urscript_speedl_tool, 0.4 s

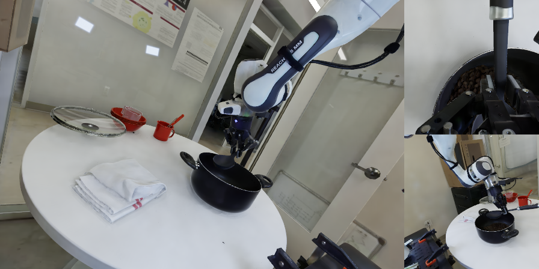R 225 186 714, 33 92 19, 75 -13 -65, 20. Camera 336, 10 23 97, 92 -40 0

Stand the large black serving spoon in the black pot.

speedl(in_tool([-0.070, 0.031, 0.069, 0.00, 0.23, 0.03]), a=5)
rq_move(255)
